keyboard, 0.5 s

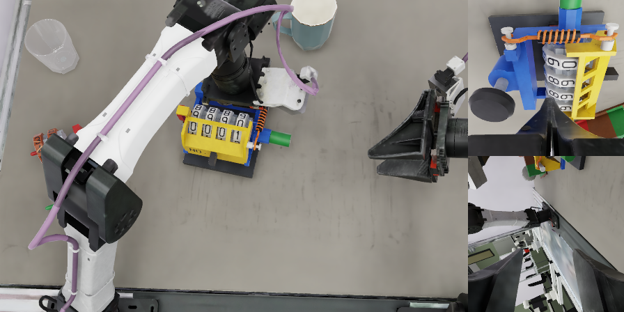R 170 708 224, -90 40 20, 38 92 -13, 60. L -66 744 342, 16 99 -2, -25 2 -97, 0. Camera 891, -7 95 31, 100 7 0

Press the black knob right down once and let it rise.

L> d3 r16 w48 i4 l2
